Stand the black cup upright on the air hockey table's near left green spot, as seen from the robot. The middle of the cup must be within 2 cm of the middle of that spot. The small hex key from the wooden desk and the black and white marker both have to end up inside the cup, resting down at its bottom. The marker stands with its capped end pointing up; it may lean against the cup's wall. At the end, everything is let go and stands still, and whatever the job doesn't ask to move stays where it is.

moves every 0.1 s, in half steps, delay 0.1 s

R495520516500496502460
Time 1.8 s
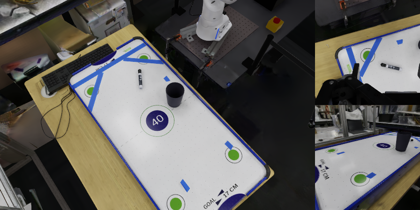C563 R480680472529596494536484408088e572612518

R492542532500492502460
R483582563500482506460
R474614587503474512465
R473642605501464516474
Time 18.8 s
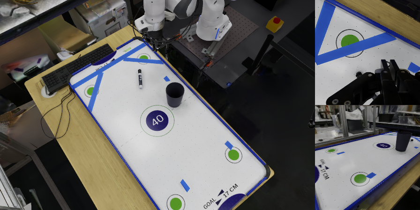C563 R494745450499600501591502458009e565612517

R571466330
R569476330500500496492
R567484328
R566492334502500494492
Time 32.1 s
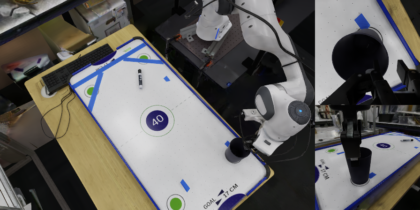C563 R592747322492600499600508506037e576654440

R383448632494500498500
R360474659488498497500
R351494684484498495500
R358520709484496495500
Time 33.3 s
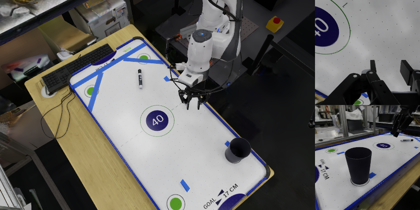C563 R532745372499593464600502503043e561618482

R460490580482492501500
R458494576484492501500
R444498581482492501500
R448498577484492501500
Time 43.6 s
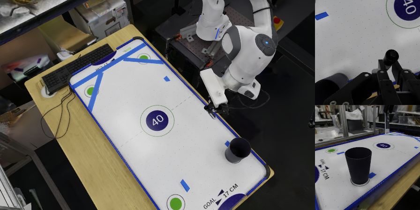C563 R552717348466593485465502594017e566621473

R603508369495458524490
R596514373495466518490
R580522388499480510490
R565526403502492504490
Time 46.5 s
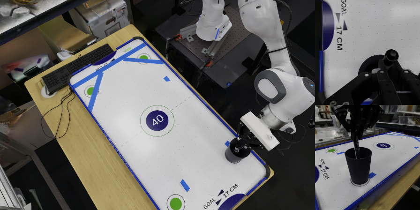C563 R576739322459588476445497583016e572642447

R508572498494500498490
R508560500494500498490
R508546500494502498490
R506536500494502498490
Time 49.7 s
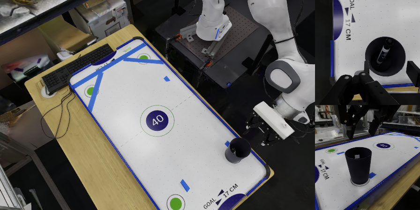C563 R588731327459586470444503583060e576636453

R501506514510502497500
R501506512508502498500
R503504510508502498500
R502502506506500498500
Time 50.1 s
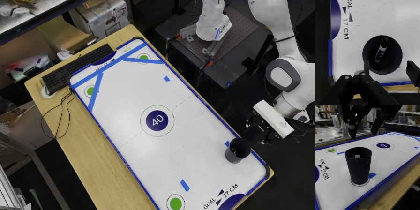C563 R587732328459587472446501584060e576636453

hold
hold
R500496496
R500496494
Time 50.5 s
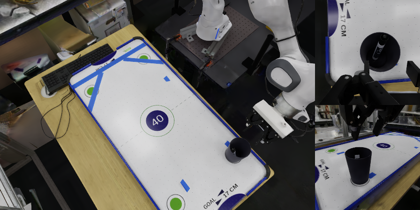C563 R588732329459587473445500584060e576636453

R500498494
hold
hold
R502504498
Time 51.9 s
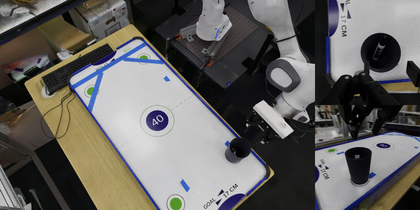C563 R588732328460587473445500584060e576636453

hold
hold
hold
hold
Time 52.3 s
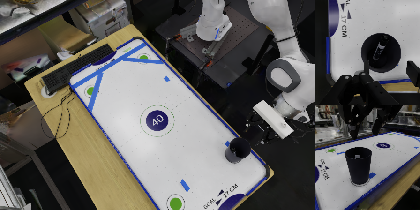C563 R588732328460587473445500584060e576636453

done
